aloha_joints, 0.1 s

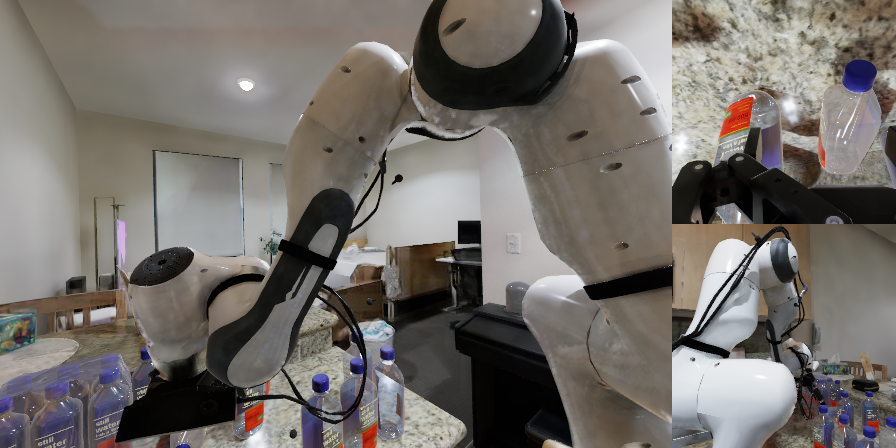R joints 45 15 -16 -127 -47 149 101, 548 235 114, 42 -26 -87, 52 86 -1, 88. Camera 26 404 455, 71 -71 0, -71 -71 -3
[0.779, 0.266, -0.283, -2.225, -0.814, 2.606, 1.765, 1.00]

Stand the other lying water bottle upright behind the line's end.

[0.811, 0.359, -0.296, -2.124, -0.866, 2.583, 1.845, 1.00]
